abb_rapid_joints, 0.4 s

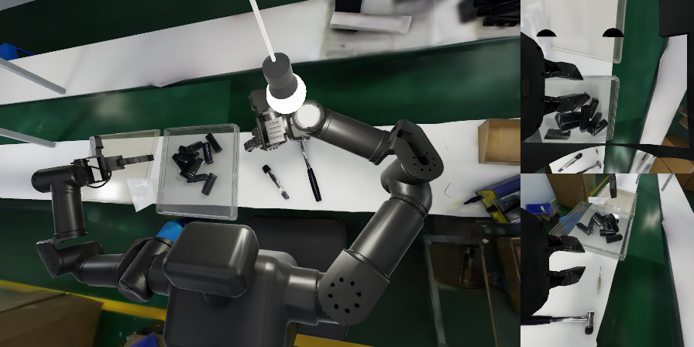R joints -73 -37 74 -104 -154 39 -57, 393 49 169, 3 51 -86, 32 -82 -48, 38. L joints 38 77 52 -90 62 77 -40, 373 551 128, 35 -33 -88, -5 -94 33, 36. Camera 153 -211 972, 17 28 -95, 4 -96 -28
T_ROB_R: MoveAbsJ [-73.2,-37.2,74.0,-104.0,-154.2,38.5,-57.4], vmax, fine, tool0;
T_ROB_R: g_MoveTo 37.6;
T_ROB_L: MoveAbsJ [38.1,76.5,52.3,-90.2,62.0,76.5,-39.9], vmax, fine, tool0;
T_ROB_L: g_MoveTo 36.5;

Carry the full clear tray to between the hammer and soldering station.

T_ROB_R: MoveAbsJ [-65.2,-16.7,79.5,-103.7,-142.6,5.3,-71.3], vmax, fine, tool0;
T_ROB_R: g_MoveTo 36.3;
T_ROB_L: MoveAbsJ [41.4,87.0,43.6,-77.9,64.2,71.8,-45.6], vmax, fine, tool0;
T_ROB_L: g_MoveTo 35.6;
